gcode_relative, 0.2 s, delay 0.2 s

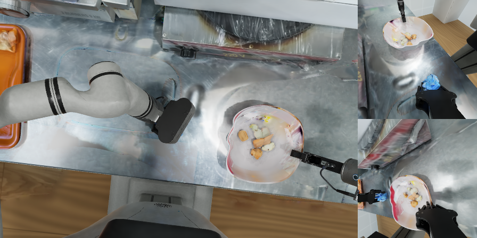R 209 -334 61, 8 48 -87, -15 -86 -49, 4. L 249 1 29, -18 -37 -91, -90 43 0, 36. Camera 278 15 808, -2 -4 -100, 12 -99 4

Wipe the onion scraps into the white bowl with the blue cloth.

T1 G91 G1 X0.1 Y0.2 Z-0.3 A0.0 B0.0 C0.0 S0.0
T2 G91 G1 X0.0 Y0.0 Z0.0 A0.0 B0.0 C0.0 S0.0
